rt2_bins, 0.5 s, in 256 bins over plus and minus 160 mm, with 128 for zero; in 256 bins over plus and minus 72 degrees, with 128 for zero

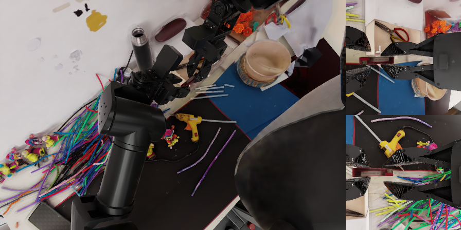R 355 -82 162, 0 38 -92, 100 -1 -1, 17. L 359 -37 169, -2 -71 -71, -100 3 0, 30. Camera 159 195 754, 23 -21 -95, -68 -73 0

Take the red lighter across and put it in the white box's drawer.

0 137 99 120 128 128 128 255 124 175 150 128 128 132 147
